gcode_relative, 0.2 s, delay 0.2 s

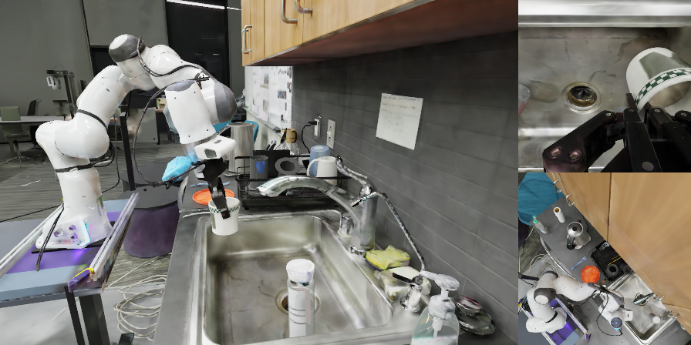R 439 -299 218, 26 0 -96, 5 100 1, 8. Camera 374 -1026 556, 20 93 -30, 98 -21 -1

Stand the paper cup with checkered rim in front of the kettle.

G91 G1 X-14.3 Y54.0 Z5.1 A0.3 B0.1 C3.3 S0.3
